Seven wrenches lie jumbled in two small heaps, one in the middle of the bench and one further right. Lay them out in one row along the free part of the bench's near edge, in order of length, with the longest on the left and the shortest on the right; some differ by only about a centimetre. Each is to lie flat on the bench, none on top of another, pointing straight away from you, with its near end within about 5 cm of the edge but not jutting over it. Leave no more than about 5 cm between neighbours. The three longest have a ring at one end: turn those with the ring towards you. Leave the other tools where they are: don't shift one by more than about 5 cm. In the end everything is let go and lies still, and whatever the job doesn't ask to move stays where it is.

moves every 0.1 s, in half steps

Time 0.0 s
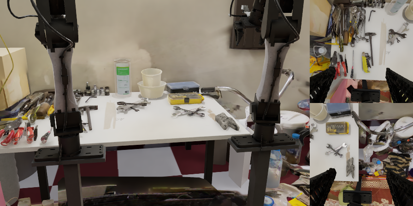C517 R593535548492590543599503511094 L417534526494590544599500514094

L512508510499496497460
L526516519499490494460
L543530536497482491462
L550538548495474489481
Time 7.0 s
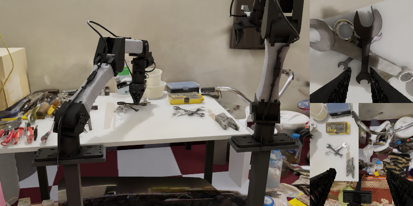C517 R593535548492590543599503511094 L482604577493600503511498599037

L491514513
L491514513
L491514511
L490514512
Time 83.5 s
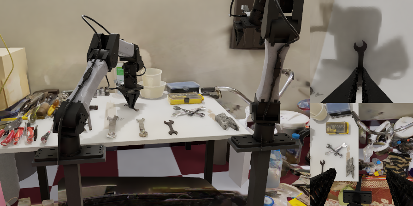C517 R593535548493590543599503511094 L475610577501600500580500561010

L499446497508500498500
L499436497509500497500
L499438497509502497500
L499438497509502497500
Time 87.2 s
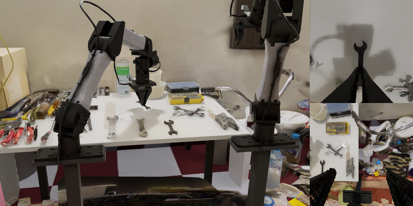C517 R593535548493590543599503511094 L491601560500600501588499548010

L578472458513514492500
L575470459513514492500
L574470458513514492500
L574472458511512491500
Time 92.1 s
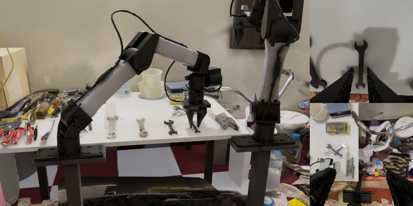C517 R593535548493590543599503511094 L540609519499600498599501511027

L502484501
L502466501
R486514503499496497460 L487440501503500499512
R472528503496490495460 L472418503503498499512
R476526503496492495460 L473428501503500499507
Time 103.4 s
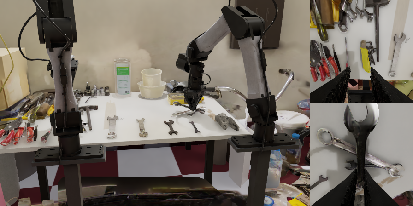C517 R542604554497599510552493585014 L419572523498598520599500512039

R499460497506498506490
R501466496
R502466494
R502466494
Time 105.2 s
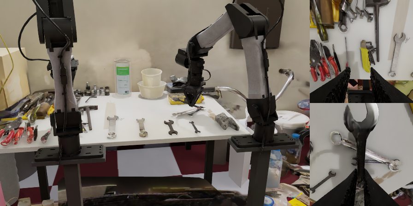C517 R539599550495599512556493583014 L419572523498598520599500512039

R433484439492544512490
R433490434488550511490
R448492449489546509490
R445490449489548509490
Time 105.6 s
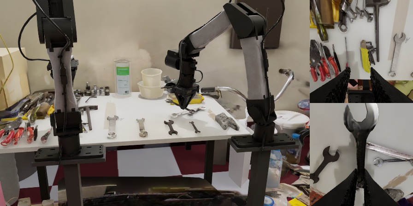C517 R530599541494599508569498572014 L419572523498598520599500512039

R439490448486550510490
R443490455489544509490
R439494450487544508490
R438500445484548506490
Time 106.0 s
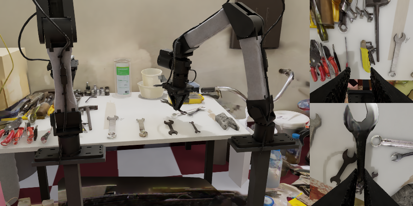C517 R522597533491599506581504558014 L419572523498598520599500512039

R445502452483542503490
R442508447482544502490
R442512443478548500490
R450514448481542497490
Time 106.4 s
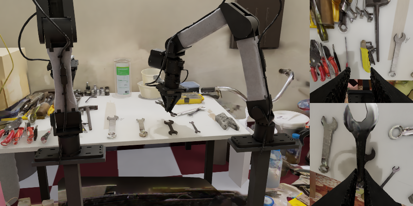C517 R513596525489599501590510543014 L419572523498598520599500512039

R445518445481544497490
R447522446479546496490
R453524452482542495490
R467538464484532492490
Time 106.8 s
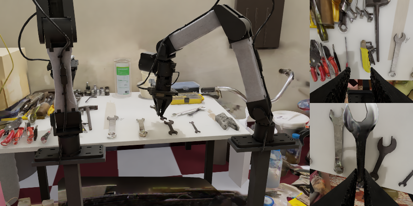C517 R506597518489599496596512526014 L419572523498598520599500512039

R481546478488522490490
R488552485489516488490
R489548488492512490490
R485540490493508493490
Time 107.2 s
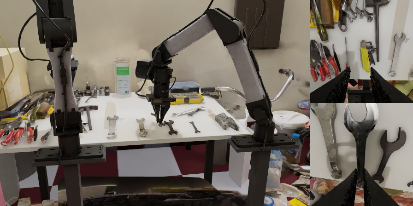C517 R506603516494599492598508519014 L419572523498598520599500512039

R484528492495506497490
R482528495497506498490
R484528495498504496490
R483532496496504495490
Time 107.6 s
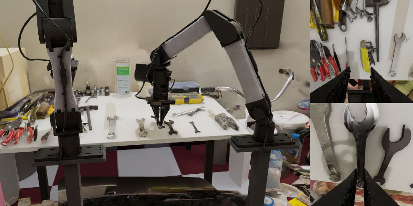C517 R506606515496599490598506518014 L419572523498598520599500512039

R483534496496502495490
R485532497496502495490
R489526495
R489520495
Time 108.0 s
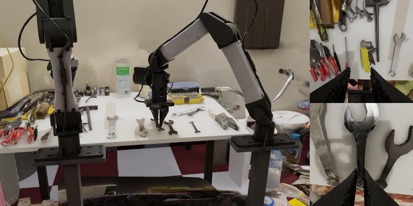C517 R505608515497599489598505518014 L419572523498598520599500512039

R489518495
R489518495
R489518495
R491514496
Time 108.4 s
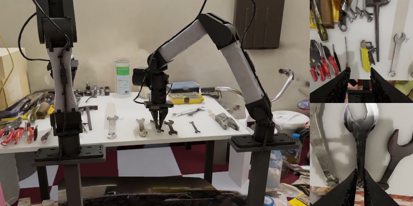C517 R505609515498599489598504518014 L419572523498598520599500512039

R492508497
R494504498
R498504499
R500504500
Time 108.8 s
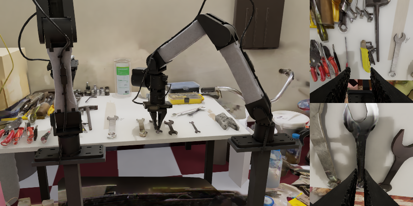C517 R504610515498599489598504517014 L419572523498598520599500512039

hold
R501504498
R501504498
R503504499
R503504499
R503504499
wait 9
R503502499500500500519
R503502499500500500519
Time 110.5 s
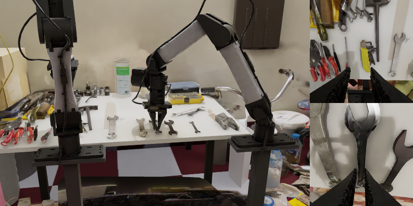C517 R502610515496599488598506517024 L419572523498598520599500512039

R503502499501500498515
R517504499502502494500
R517488499502502497500
R517474499504502501500
R519446503507504504500
R522416507509508508500
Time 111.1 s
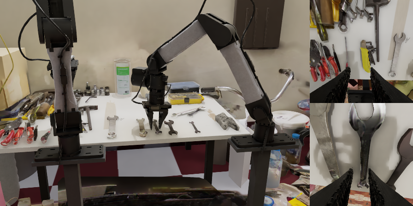C517 R502609514494599488598508517031 L419572523498598520599500512039

R532410528512522508500
R543412548513536506500
R559436563510548499500
R572460572509556494500
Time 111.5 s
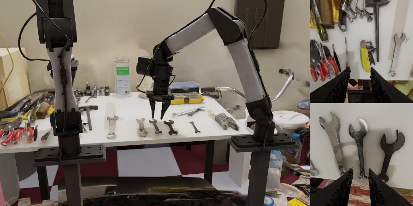C517 R505601520488599491599512503031 L419572523498598520599500512039

R575470571510558492500
R573468567512558493500
R565460569513558494500
R561458574517558497500
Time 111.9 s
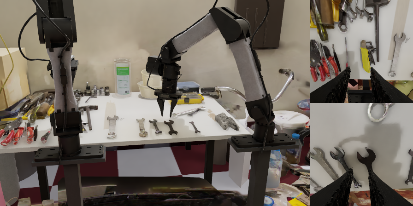C517 R514602529491599494597508477031 L419572523498598520599500512039

R561460574517558497500
R564462574516558498500
R563462575516558498500
R562462577517558499500
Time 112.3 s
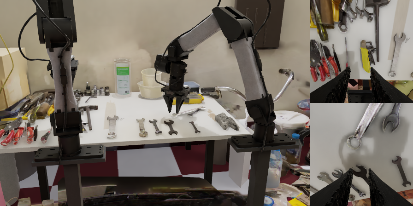C517 R522602538492600498587506452031 L419572523498598520599500512039

R559460577517558499500
R559460577519558500500
R557462576519556500500
R552462573519552500500
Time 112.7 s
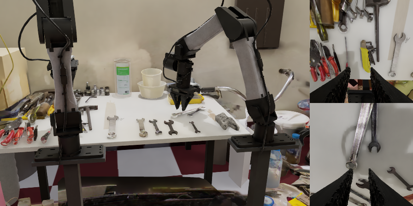C517 R529602547493600502572506431031 L419572523498598520599500512039

R541462561517542499500
R534468554516534498500
R527474549516530498500
R526476548514528497500
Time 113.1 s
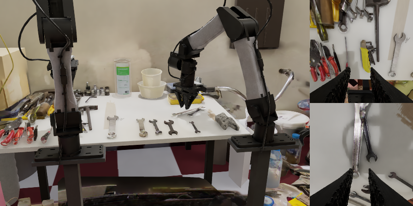C517 R533602552494600504561507421031 L419572523498598520599500512039

R524480547514524497500
R521484540511518495500
R517490535508516496500
R517492533508514496500
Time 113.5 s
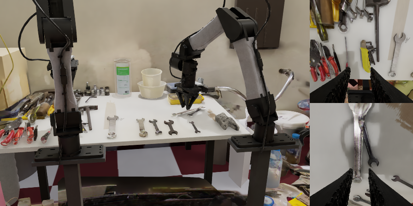C517 R535603554495600504557506418031 L419572523498598520599500512039

R516492530508512496500
R516490530509512494500
R515486529509510494500
R513480528511508495500
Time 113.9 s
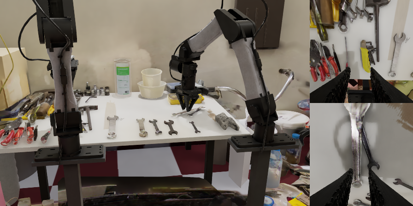C517 R535606554496600502555504417031 L419572523498598520599500512039

R513476528512508496500
R513474528512508496500
R513474528511508498500
R513474528511508498500
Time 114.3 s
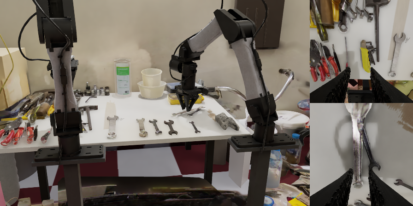C517 R536605555496600504554505416031 L419572523498598520599500512039

R512476522509506497500
R507480514507504497500
R504484505
R503488499
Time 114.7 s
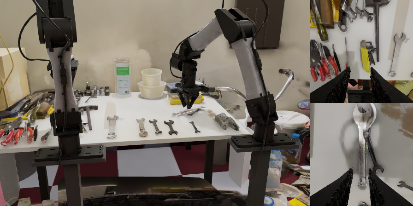C517 R536604558498600507552507415031 L419572523498598520599500512039

R502490497
R502490497
R502492497
R501492498
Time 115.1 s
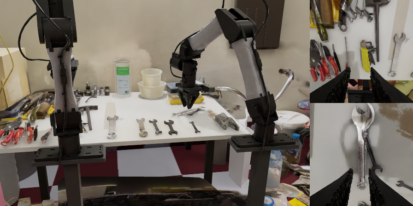C517 R537603558498600507552507415031 L419572523498598520599500512039

R501494498
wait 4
R497512501498500499500
R496520499497502498500
R496520499
R496528499495502497500
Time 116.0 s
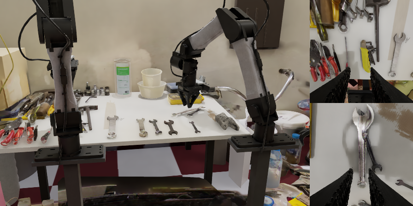C517 R537603558498600508552507415031 L419572523498598520599500512039

R496534499493502496500
R496540499492502494500
R497548498490502493500
R499552494488502492500
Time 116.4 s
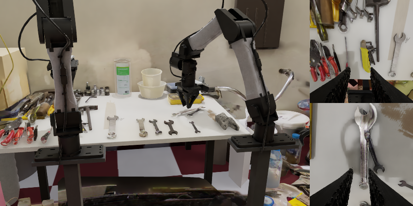C517 R536604559499600507551507414031 L419572523498598520599500512039

R500552493488500492500
R500544493490500493500
R500538493492500494500
R500534493493500496500
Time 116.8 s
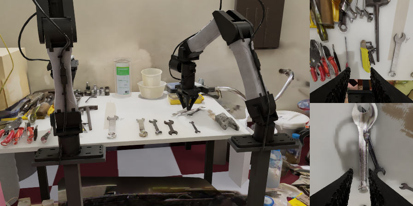C517 R536606559500600505551505414031 L419572523498598520599500512039

R500532493493500496500
R500532493493500496500
R500532493493500496500
R499528494495500497500
R498518496
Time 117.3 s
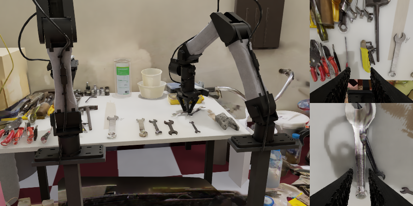C517 R537609558502600502551501414031 L419572523498598520599500512039

R497506501
R498502503
R498502503
hold
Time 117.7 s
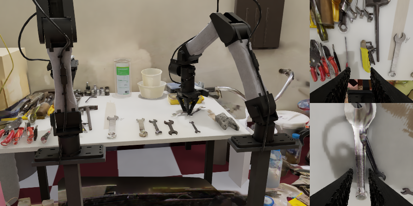C517 R537610558502600502551501414031 L419572523498598520599500512039

hold
hold
hold
hold
hold
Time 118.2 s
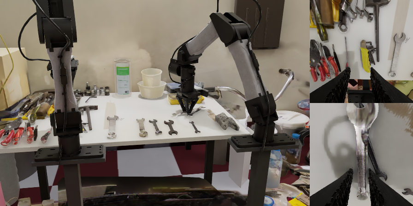C517 R537610558501600503551502414031 L419572523498598520599500512039

R501502498498500499476
R501502498498500499476
R501500498498500499488
R501500498498500499491
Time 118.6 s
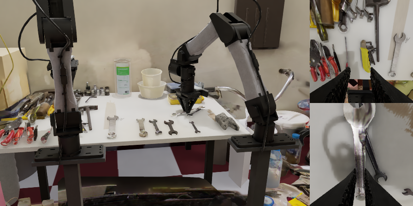C517 R537610558501600503551502414017 L419572523498598520599500512039

R501500498498500499491
R501500498498500499491
R501490498502500501490
R501480498503500502490
R501466498507500504490
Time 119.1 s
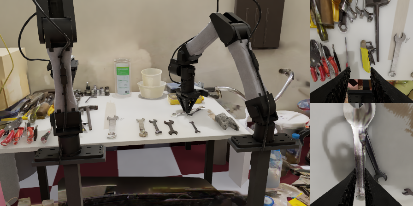C517 R537610558501600503551502414017 L419572523498598520599500512039

R500450500510500507490
R500442500513500509490
R500434500515500510490
R502442497512500508490
R502456497510500507490
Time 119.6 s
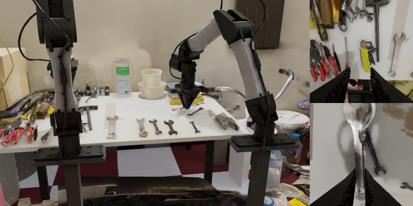C517 R536605559499600507551507414017 L419572523498598520599500512039

R503470495507500504490
R504472493505500503490
R503470495507500504490
R502470497507500504490
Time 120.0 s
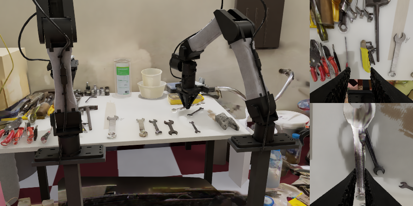C517 R537604558498600507551507414017 L419572523498598520599500512039

R501472498505500503490
R499480502
R501492498
hold
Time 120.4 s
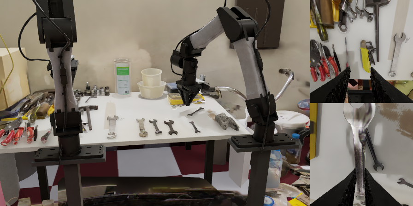C517 R537601559497600509551510414017 L419572523498598520599500512039

hold
R491488492502494501490
R483474486505490503490
R458474472505478503490
R439478458504468501490
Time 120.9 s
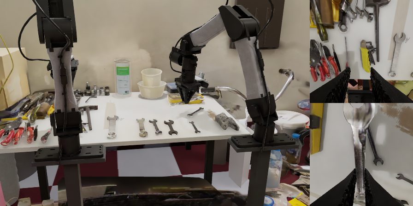C517 R533598557495599512554513417017 L419572523498598520599500512039

R427494447501458498490
R424500448501454496490
R438500464501460496490
R436498467501460496490
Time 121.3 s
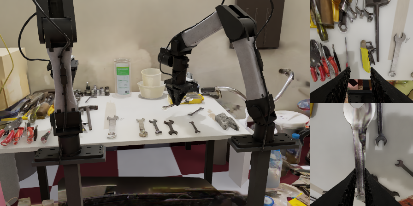C517 R523597547494599510569512429017 L419572523498598520599500512039

R427500469501458496490
R433508470499462494490
R431518464497460493490
R431524459496458492490
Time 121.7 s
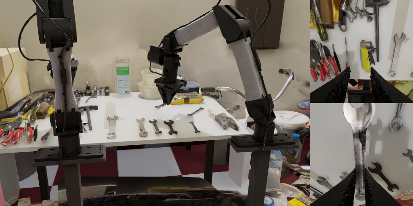C517 R513595542492599510581512442017 L419572523498598520599500512039

R437522465496462492490
R430520461497458493490
R427520459496456492490
R436522463494460494490
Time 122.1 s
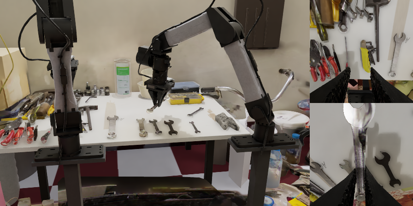C517 R503594536492599508590511458017 L419572523498598520599500512039

R432524458494458494490
R433524453494456494490
R435524457494460494490
R429524451494458494490
